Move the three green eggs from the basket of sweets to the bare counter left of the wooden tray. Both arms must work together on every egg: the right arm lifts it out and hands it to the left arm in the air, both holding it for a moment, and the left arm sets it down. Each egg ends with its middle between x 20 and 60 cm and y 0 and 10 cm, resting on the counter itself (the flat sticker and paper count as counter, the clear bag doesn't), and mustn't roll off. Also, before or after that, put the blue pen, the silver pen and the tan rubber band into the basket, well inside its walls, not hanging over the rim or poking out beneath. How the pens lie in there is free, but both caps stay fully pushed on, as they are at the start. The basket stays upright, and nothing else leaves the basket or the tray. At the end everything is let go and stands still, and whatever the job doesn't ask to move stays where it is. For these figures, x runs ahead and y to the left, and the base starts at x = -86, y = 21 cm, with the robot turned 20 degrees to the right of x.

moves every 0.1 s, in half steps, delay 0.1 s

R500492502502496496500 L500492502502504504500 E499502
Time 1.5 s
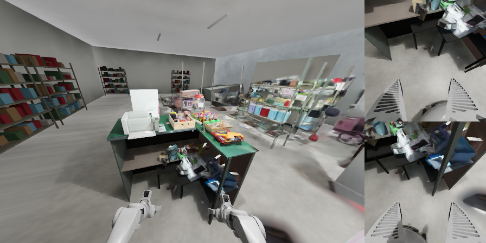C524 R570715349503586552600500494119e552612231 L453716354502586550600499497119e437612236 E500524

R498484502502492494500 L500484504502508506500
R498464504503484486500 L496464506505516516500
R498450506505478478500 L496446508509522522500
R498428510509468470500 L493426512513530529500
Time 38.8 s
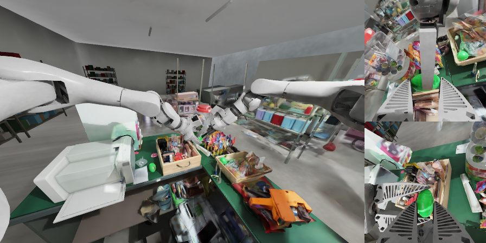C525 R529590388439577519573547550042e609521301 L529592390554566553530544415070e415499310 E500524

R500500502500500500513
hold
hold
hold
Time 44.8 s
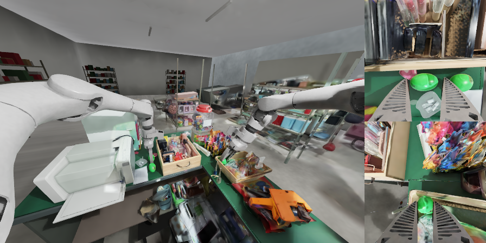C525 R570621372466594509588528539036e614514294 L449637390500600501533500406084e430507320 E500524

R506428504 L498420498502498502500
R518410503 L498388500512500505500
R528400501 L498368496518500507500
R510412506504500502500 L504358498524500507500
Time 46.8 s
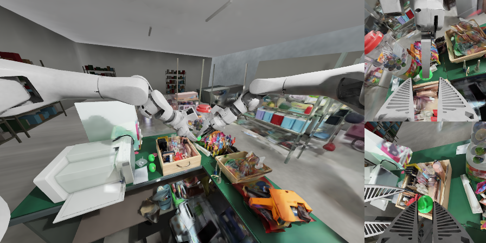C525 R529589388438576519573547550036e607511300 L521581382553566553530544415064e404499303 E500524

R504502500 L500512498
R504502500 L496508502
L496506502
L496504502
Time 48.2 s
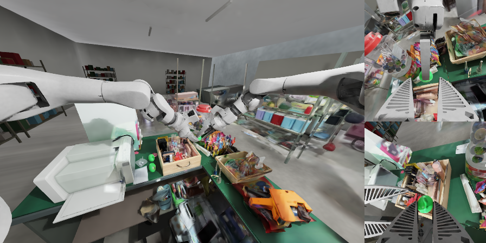C525 R529590388439577519573547550036e607511300 L523584384553566553530544416064e405502305 E500524

L527536525
L529534521
L525524515
L518516509
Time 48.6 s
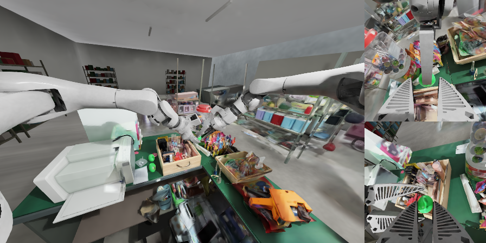C525 R529590388439577519573547550036e607511300 L527591389553566553530544416064e409505310 E500524

L512508503498500498495
L508502500498500500495
L506498500500500500492
L504498498500500498492e498508500
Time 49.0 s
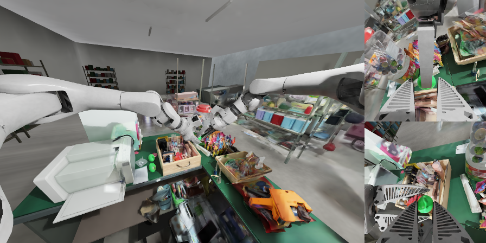C525 R529590388439577519573547550036e607511300 L529592390553566553530544415058e411506312 E500524

L502498498500500498492
L500502498498500500492
L500500500500500500492
L500498502500500500492
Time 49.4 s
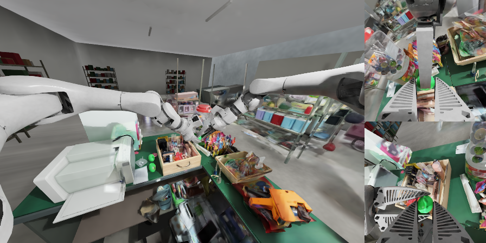C525 R529590388439577519573547550036e607511300 L529593390553566553530544415045e411507312 E500524

L500496502500500500492
L500496502500500500495
L500498502500500500495
L500498502502500500506
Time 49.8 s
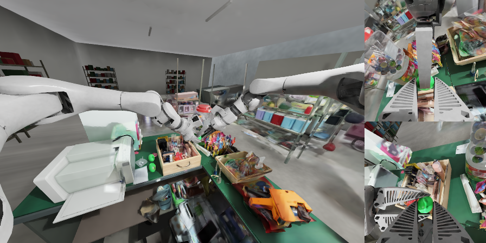C525 R529590388438577518573547550036e607511300 L529593390553566552530543415042e411507312 E500524

hold
hold
hold
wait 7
R500500500500500500524
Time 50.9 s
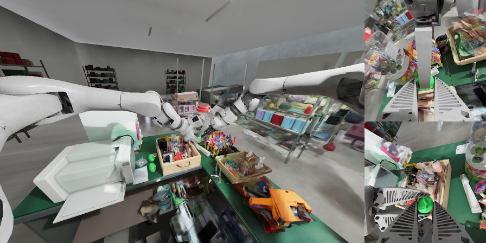C525 R529590388438577519573547550036e607511300 L529593390553566553530544415042e411507312 E500524

R500500500500500500524
R500500500500500500514 L502504494
L502506494
L502504494
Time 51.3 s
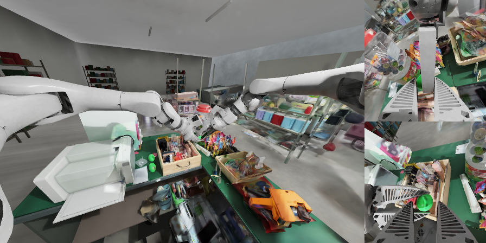C525 R529590388439577519573546550058e607511300 L529592391553565554530545416042e411507312 E500524

L500504496
L500504496
R506490498
R512482495
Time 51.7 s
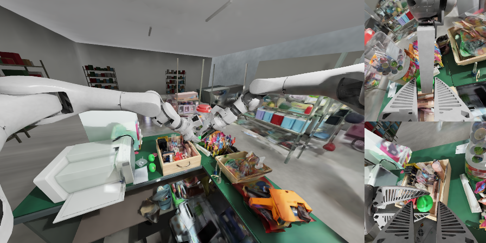C525 R530590388439577518573546550058e607511300 L529592390553566553530544416042e411507312 E500524

R528462491 L490500500496498502500
R541448488502498500500 L478500503496498504500
R545462480508490502495 L449498512494496510500
R543482472514484501495 L425498518491494514500
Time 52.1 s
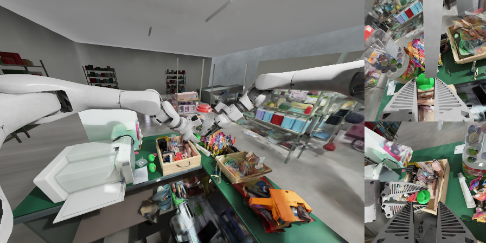C525 R536584385439577517572546552058e610509296 L526593390552568552530542414042e411505311 E500524

R544506458520474501492 L395492527489490521500
R546518448526464501492 L375490532487488525500
R547528440528458503492e559554431 L364486536485488527500
R547528436530456503492e555562427 L362484537485488527500e503472488
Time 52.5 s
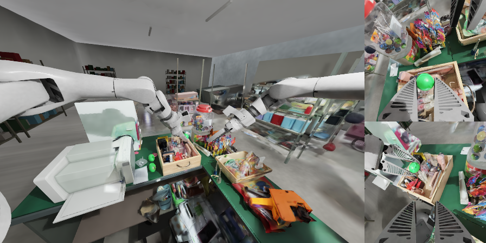C525 R546588375437576514559535572046e620513286 L505593393538580546529537412042e410499308 E500524

R549536432530456503492 L364484536485488527500e514472493
R549536430528456503492 L363492530483486527500
R547528436530456503492 L365486532483486527500
R547530440530458503494 L369480534485488527500
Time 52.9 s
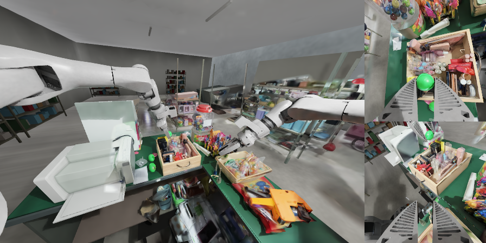C525 R557597360434575508531518593033e628524272 L476593399517592536530530409042e413493306 E500524

R540524450524466503500 L375486534485490527500
R532520458518472503500 L383492534485492525500
R523516471512482501500 L409522530487494519500
R513512481508488502500 L431552527489494513500
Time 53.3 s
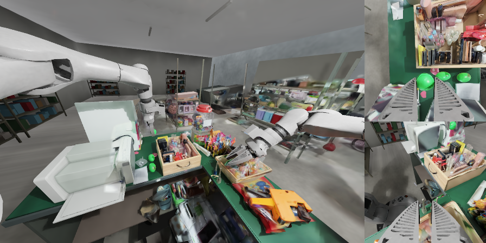C525 R565602351432573504508503600029e631531263 L450594404498597525532524408042e423490309 E500524

R506504492504494502500e500484496 L459598516486498507500
R502502496e500474500 L479626513488500503500
R499474516506500500500 L490622506490500500500e516580541
R497480512 L494606504492500498500
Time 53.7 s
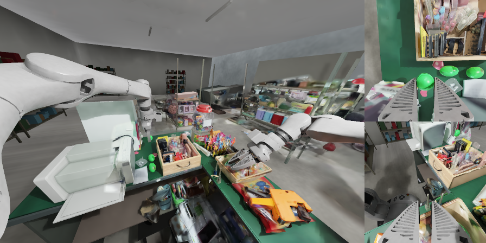C525 R567605348432573502505502600029e631530262 L443612408494598517533518407042e429499317 E500524

R496492506 L496578496492500498500
R496494504e500476504 L496550498
R498496502e500476504 L498522502
R500486510 L498508502
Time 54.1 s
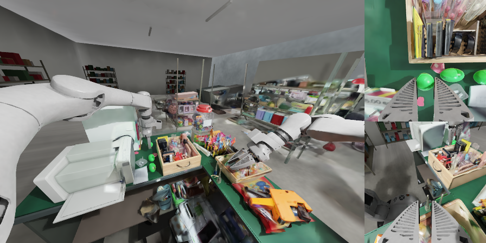C525 R566605348432573502505502600029e631528262 L442625408496599513533514407042e431508321 E500524

L498500504
R502504498 L498500504
R502504498
hold
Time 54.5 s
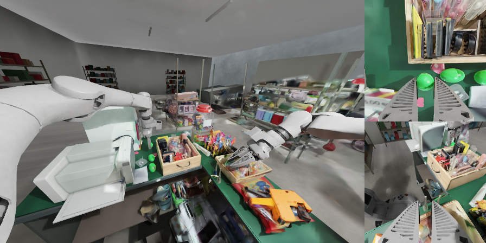C525 R566604349432573503505501600029e631527262 L442625408495599513533514407042e432509321 E500524

hold
hold
hold
hold
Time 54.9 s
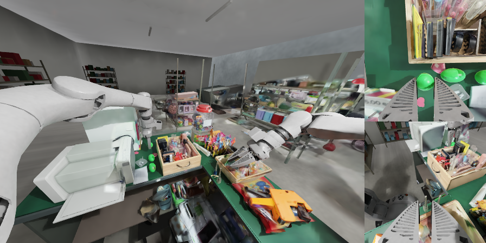C525 R566604349432573503505501600029e631527262 L442625408495599513533514407042e432509321 E500524

R496508500 L500510500
R490518500 L500518500
R480538499 L500538498
R472554497 L500552498
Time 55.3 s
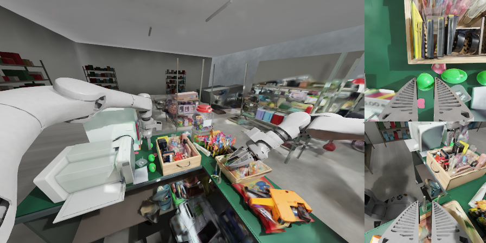C525 R565605350432573504505500600029e631527263 L442628409495599514533515407042e432510321 E500524

R466558496 L502548496
R464552496 L504538496
R466544496 L504526496
R466538494 L504520494
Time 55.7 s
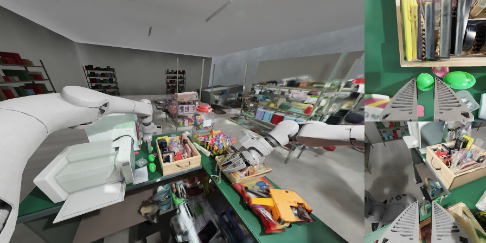C525 R559616350432573504506500600029e630527267 L441636409494599514533515407042e432515322 E500524

R472530495 L504512494
R478522497 L502510494
R488512497500498500495 L502510492496500498516
R494506496500498500495 L502510492496500498516
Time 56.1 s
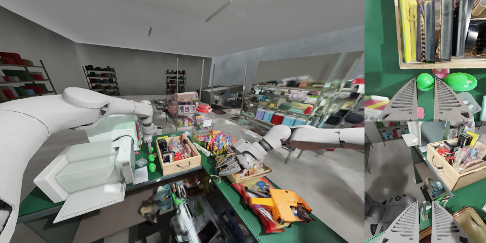C525 R555621350432573503505500600028e629528269 L442637410495599514533515407045e433516323 E500524

R498504498500498500490 L502506494498500500510
R498504500500500500490 L502504496
R498504500500500500490
R498504498500500500493
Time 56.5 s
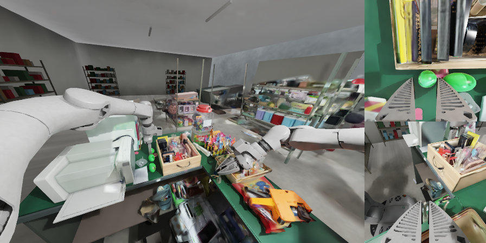C525 R554621350432573503505500600013e629528269 L442638409495599513532514406057e433516323 E500524

R500504500500500500495
R502504500500500500495
R502504500500500500495
R502502500500500500495
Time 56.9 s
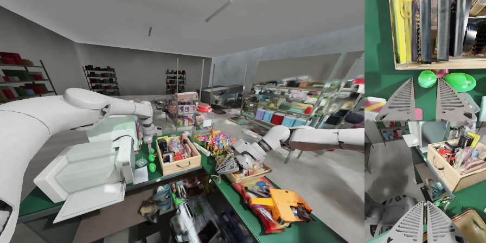C525 R554621350431573503505500600005e629528269 L442638409495599513532514406057e433516323 E500524

R502492500500500500495 L500488500
R502480500500500500505 L500476500
R500448502 L500442500
R498426502 L500416500
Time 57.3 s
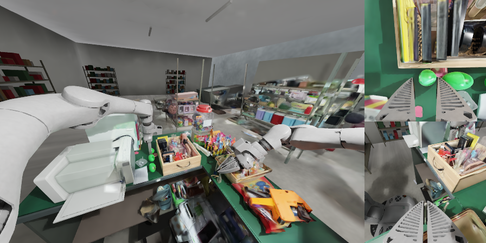C525 R554618350432573503505500600005e630527268 L442634408495599513533514406057e433513322 E500524

R498396504 L500382500
R498378504 L500362496
R500388508502500498500 L500370500
R503406512502498494500 L500388502
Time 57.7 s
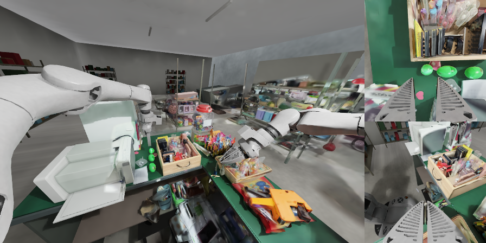C525 R555600349432573502505501600005e630522265 L443612406496599512533513406057e431502318 E500524

R513442521503494482500 L498424500
R527472529505492470500 L498450502
R542502536506490456500 L498476502
R550516544507486446500 L498490504
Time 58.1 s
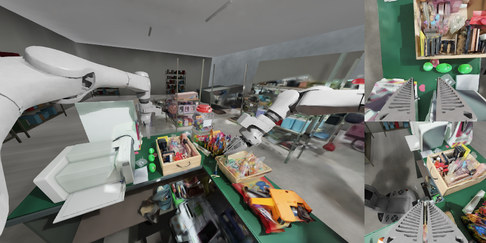C525 R559591354445583502500498600005e627512270 L443599406496599513533513406057e432495315 E500524

R556522549507484440500e439408567 L496498502
R558526549505484438500e427414570 L496498502e516490497
R562528549507484436500 L496498502e518488497
R558528549507484436500 L504488510
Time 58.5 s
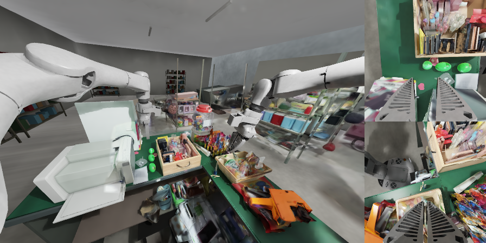C525 R572595364484599503488495599005e615497283 L442599405495599512533513407057e433494315 E500524

R554526546505486438500
R554528545505486440500 L496504500
R542534538504488452500
R533540528502490462500
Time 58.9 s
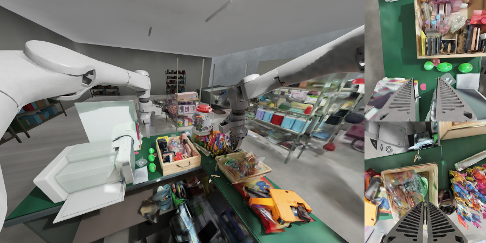C525 R583600374526596508477498597005e598490296 L443598406495599513532514406057e434493315 E500524

R523564515501494476500 Le516490499
R512584503499498488500 Le518490499
R508582494 L504492506
R506572494
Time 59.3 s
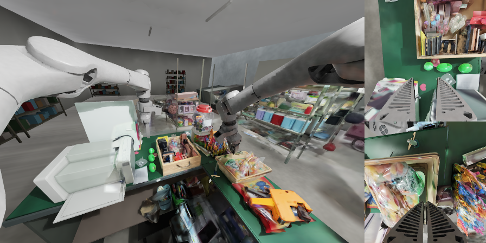C525 R587612378539591511473500596005e590494304 L443598406495599513532514406057e435492315 E500524

R504552494 L496502498
R504536496 L496502500
R504518498
R504506498
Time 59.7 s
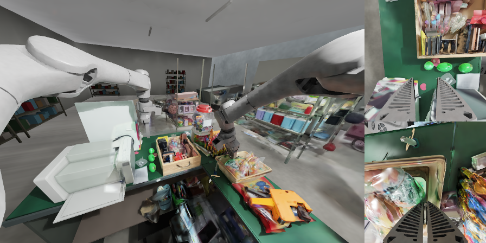C525 R587622377539591511473500596005e590499307 L443598406495599513533514406057e436492314 E500524

hold
hold
hold
hold
R502500498500500500514
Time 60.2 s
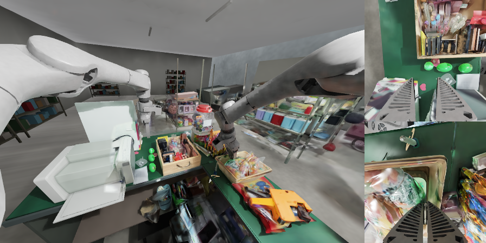C525 R587622377539591510473501596005e590500307 L443598406495599513533514406057e436492314 E500524

R500500498500500500509
R500500498500500500505
hold
hold
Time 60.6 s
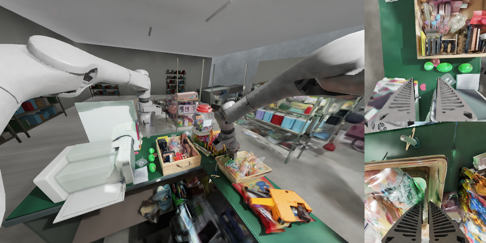C525 R587622377540591511473500596014e590500307 L443598406495599513533514406057e436492315 E500524

hold
R500490500
R500480500
R498456500
R498436500
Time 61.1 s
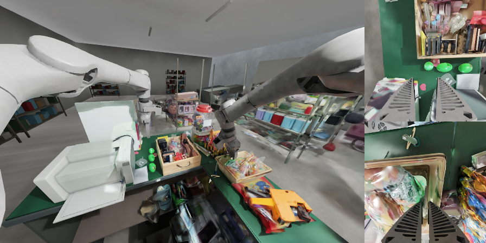C525 R587619377540591510473501596014e590498306 L443598406495599513533514406057e436492315 E500524

R492430500498500510514
R488432497497502516514
R480454491496504532508
R469476487494504544500
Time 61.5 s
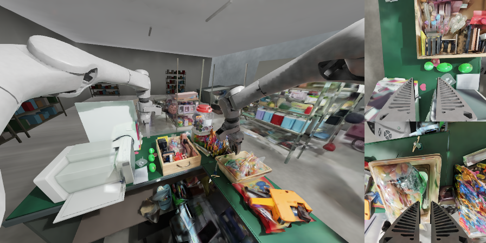C525 R586607375532594508474501597026e595493300 L443598406495599513533514406057e436492314 E500524

R461488482491506558500
R455494478487508567500
R455496476487508571500
R457502472487508571500
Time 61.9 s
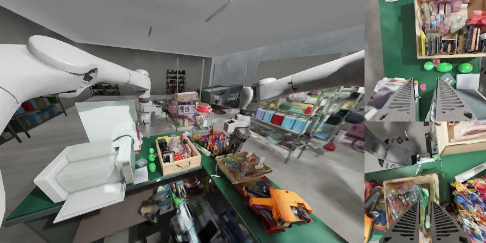C525 R578604371492600499479499598026e610500292 L443598406495599513533514406057e436492315 E500524

R459502474487508569500
R463504474487508565500
R473508477488506553500e520574495
R481510479490506541500
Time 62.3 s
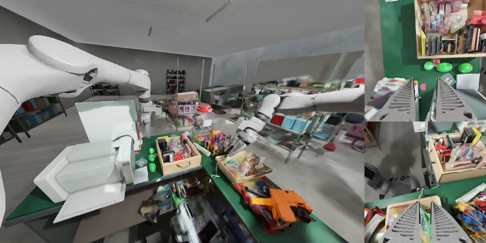C525 R569602366447584493485499599026e619517288 L443598406495599513533514406057e436492315 E500524

R489510486493504526500
R492508492497502516500
R494502498500498506500
Re492490508
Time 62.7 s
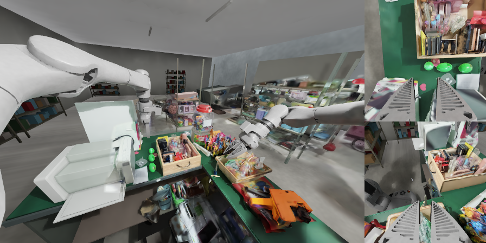C525 R567604363433573491488501599026e620522288 L443598406495599513533514406057e436492315 E500524

hold
R498494504
R498496504
hold
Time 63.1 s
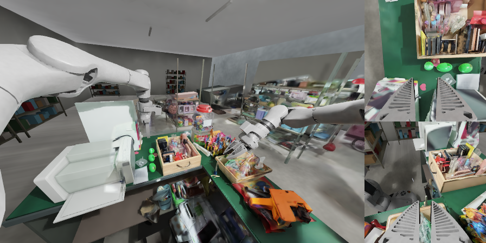C525 R566604363433573491487501599026e619521289 L443598406495599513533514406057e436492315 E500524

hold
R492510502
R484520501
R470542493
R463558490
R463560488
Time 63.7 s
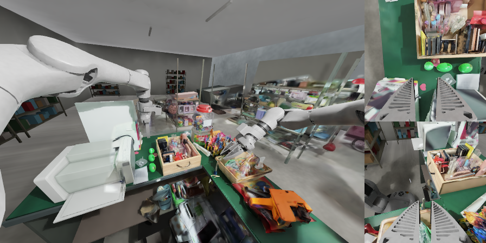C525 R562608364432573492488499599026e619521290 L443598406495599513533514406057e436492314 E500524

R463554486
R471544485
R479534487e498518506
R492524490498498500495e500516502
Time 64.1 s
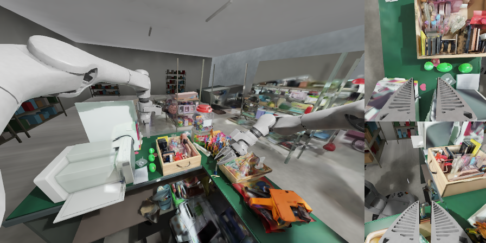C525 R555616363432573492487499599026e618523291 L443598406495599513533514406057e436492314 E500524

R500514494498500500495
R502508496498500500490
R500506496498500500490
R500506496498500500491
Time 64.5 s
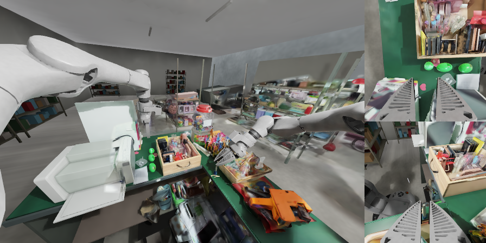C525 R554618362432573491487500599015e618524292 L443598406495599513533514406057e436492315 E500524

R500504496498500500494
R500504498498500500495
R500502498500500500495
R500502498500500500495
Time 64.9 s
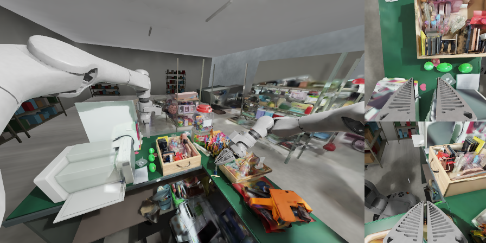C525 R554618362432573491487500599005e618525292 L443598406495599513533514406057e436492315 E500524

hold
R504502500
R504502500500500498505
hold
hold
